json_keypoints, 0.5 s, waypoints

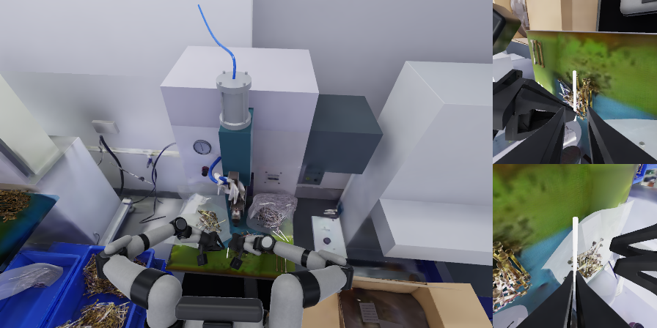R 388 36 114, 29 62 -73, 3 75 66, 2. L 358 76 136, -3 -67 -74, 4 74 -67, 22. Camera -122 -59 1201, 69 2 -72, 3 -100 0
{"right": {"points": [353.1, -38.3, 200.8, 387.6, 28.1, 106.3, 388.4, 44.9, 121.0]}, "left": {"points": [361.6, 156.8, 224.9, 358.3, 91.5, 122.1, 356.7, 60.4, 150.6]}}

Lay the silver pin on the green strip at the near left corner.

{"right": {"points": [351.4, -35.8, 201.6, 385.5, 32.5, 108.4, 386.3, 48.2, 122.6]}, "left": {"points": [357.0, 134.3, 201.6, 354.9, 68.6, 99.1, 353.4, 38.3, 126.8]}}
